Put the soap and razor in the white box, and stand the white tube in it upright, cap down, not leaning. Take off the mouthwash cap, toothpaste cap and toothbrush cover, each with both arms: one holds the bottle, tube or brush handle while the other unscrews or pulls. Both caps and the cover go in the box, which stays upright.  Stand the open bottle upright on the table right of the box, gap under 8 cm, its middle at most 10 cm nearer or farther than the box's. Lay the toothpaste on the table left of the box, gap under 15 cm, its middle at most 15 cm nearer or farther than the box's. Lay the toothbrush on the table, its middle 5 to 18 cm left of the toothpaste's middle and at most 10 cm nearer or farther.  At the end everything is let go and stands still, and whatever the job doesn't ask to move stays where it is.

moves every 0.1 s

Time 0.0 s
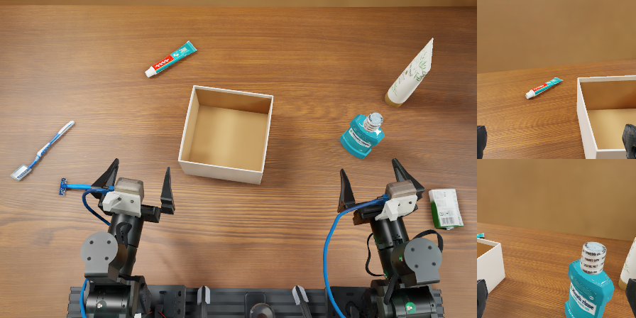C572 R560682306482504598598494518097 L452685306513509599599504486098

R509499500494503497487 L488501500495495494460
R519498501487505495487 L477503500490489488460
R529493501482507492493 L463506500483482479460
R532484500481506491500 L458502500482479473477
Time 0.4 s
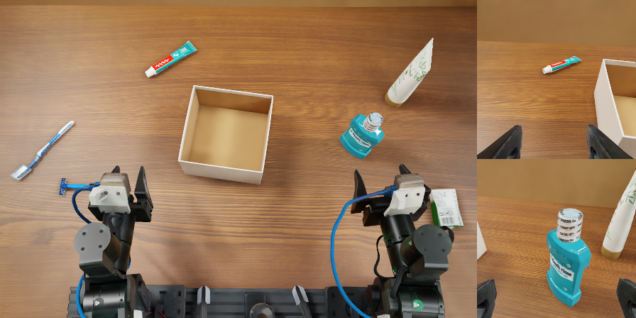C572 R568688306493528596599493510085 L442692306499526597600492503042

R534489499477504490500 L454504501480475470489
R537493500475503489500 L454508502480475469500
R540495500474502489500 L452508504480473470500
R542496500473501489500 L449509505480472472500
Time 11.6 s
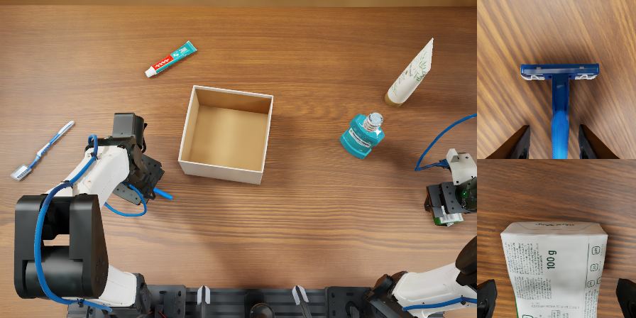C572 R616728298501600502599499513084 L445731304500600500542500591035

R500503497
R501502498
hold
hold
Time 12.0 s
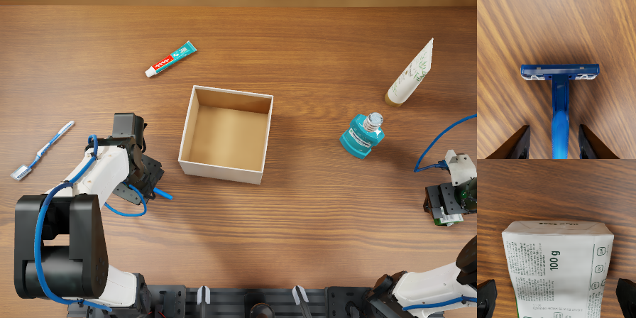C572 R616729297500600501599500514084 L445731304500600500542500591035

hold
hold
R501500499500501500460 L500499501500500500465
R501500500500501500460 L500499501500500500465
R500500500500501500478 L500499501500500500488
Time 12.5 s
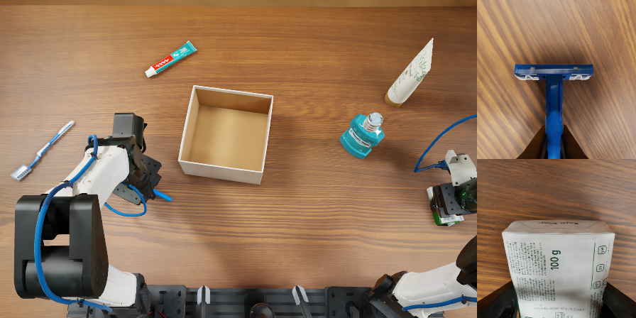C572 R616729297500600501599499514052 L445731304500600500542500591009

R500500500500500500489 L500499501500500500492
R500500500500500500490 L500499501501500500492
R500500500500500500490 L500499501501500500492
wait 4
L500477507504501500492
L500454512507501501492
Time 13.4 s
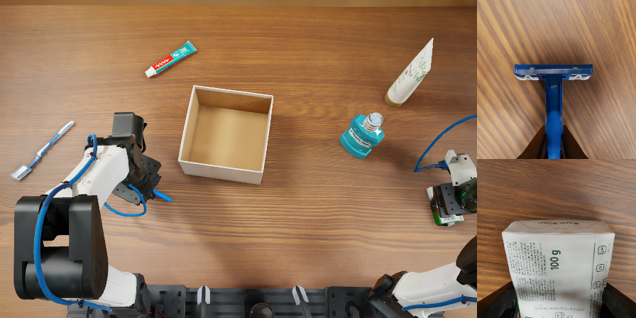C572 R616729297500600501599499514052 L445728304500600499542501591009

L503429515513506503492
L505417515517512504492
L511418512518519508492
L515422514518525511492
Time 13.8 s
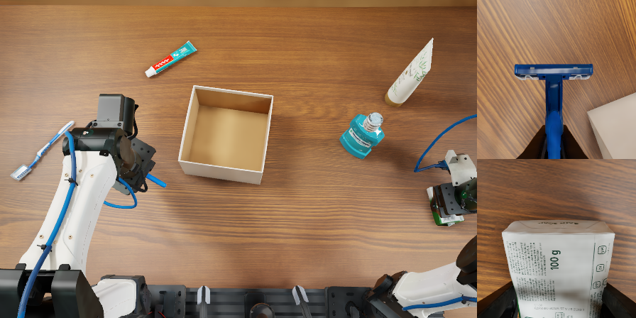C572 R616729297500600501599499514052 L448702308498599516551487585009

L522443522516530515492
L526462530513533518492
L534482543508535521492
L539492557505535522492
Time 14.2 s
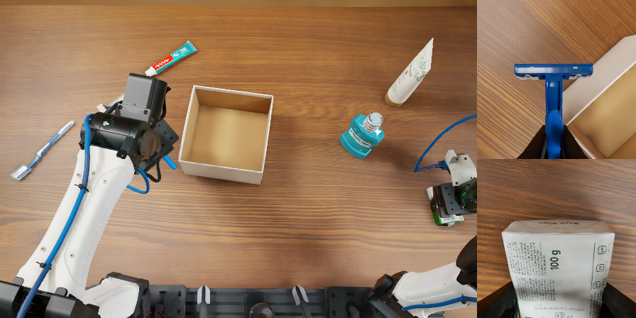C572 R616729297500600501599499514052 L459690319493595531577486562009

L542493554499535524492
L542487545496535525492
L536492528493534524492
L530503517492533524492
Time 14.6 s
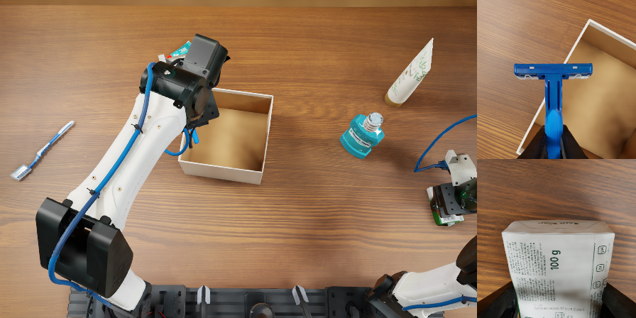C572 R616729297500600501599499514052 L473689333484594529595506532009

L518533500486531524492
L509556491482531525492
L502570490483527522492
L499577490484524519492
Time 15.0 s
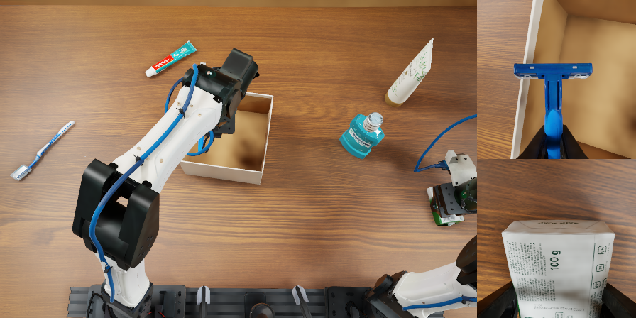C572 R616729297500600501599499514052 L477702333474594522596526506009

L497568490489517514492
L496556490492512510492
L497540495497508507492
L499531501500505504492
